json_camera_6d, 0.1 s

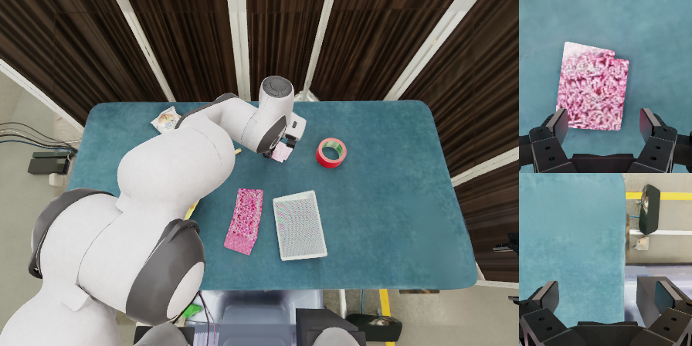R 505 204 503, 1 36 93, -2 93 -36, 85. L 46 -96 871, 2 31 95, -35 89 -28, 64. Camera 846, 0 -35 -94
{"right": {"position": [0.505, 0.204, 0.503], "rotation": [1.000, 0.012, -0.014, -0.016, 0.931, -0.365], "gripper": 0.085}, "left": {"position": [0.046, -0.096, 0.871], "rotation": [0.938, 0.324, -0.122, -0.346, 0.894, -0.283], "gripper": 0.064}}

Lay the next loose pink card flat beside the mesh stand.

{"right": {"position": [0.505, 0.204, 0.503], "rotation": [1.000, 0.011, -0.014, -0.016, 0.931, -0.365], "gripper": 0.085}, "left": {"position": [0.050, -0.097, 0.875], "rotation": [0.938, 0.325, -0.118, -0.345, 0.895, -0.282], "gripper": 0.064}}
